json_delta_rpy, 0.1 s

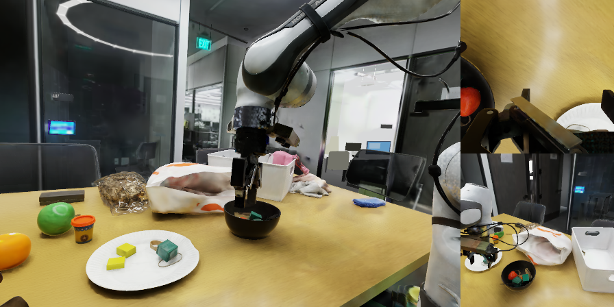R 374 60 138, -11 17 -98, -26 94 20, 78. Camera 91 481 320, 62 -77 -13, -77 -63 7

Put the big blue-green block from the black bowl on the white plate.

{"arm": {"position": {"x": 3.0, "y": -6.8, "z": -1.1}, "rotation": {"roll": 0.0, "pitch": -0.5, "yaw": 1.7}, "grip": 0.82}}
